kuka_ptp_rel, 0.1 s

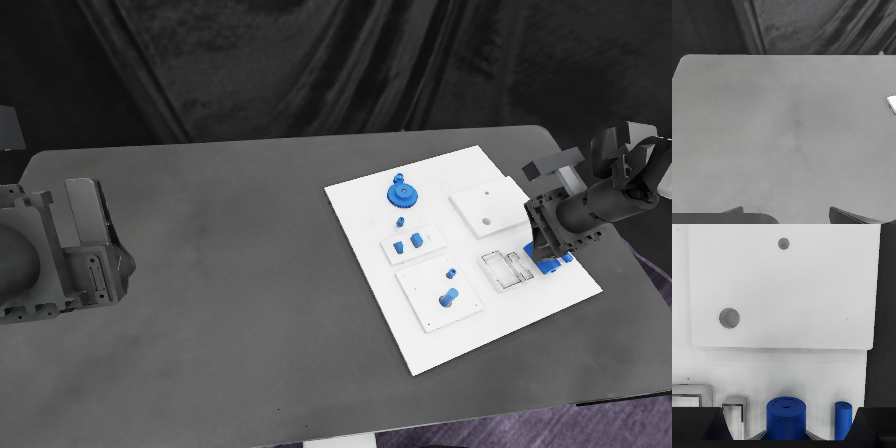R joints -22 114 82 -45 -9 -34, 355 -394 32, 25 6 -97, 21 -98 0, 30. L joints 0 71 71 -43 1 1, 330 246 232, 73 -1 -68, -3 -100 -1, 74. Camera 157 40 536, 53 -13 -84, -17 -98 4

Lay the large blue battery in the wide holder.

R: PTP_REL {A1 -0.01, A2 -0.43, A3 1.57, A4 -1.96, A5 0.00, A6 -0.01}
R: GRIP(15.2)
